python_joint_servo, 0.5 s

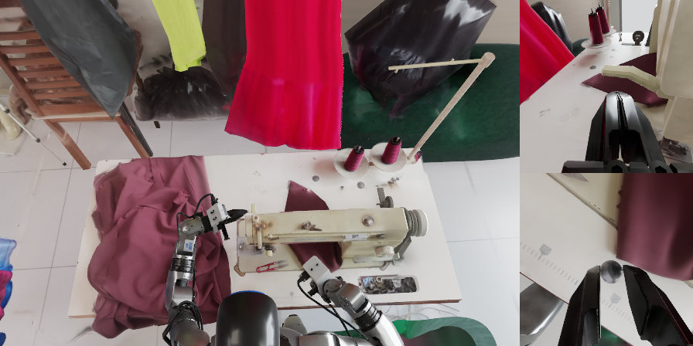R joints -4 -61 -7 -45 73 80 -6, 182 -179 47, 33 25 -91, 61 -79 1, 20. L joints -52 30 -12 29 -20 7 -60, 378 28 135, 33 -93 -17, -94 -32 -9, 0. Camera 19 -19 1122, 44 -1 -90, -4 -100 -1
right.servo_j([-0.078, -1.067, -0.122, -0.789, 1.271, 1.400, -0.097])
right.gripper.move(0.020)
left.servo_j([-0.906, 0.532, -0.206, 0.500, -0.356, 0.124, -1.047])
left.gripper.move(0.000)

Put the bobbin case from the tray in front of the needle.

right.servo_j([-0.422, -0.970, 0.259, -0.761, 1.686, 1.434, -0.596])
right.gripper.move(0.013)
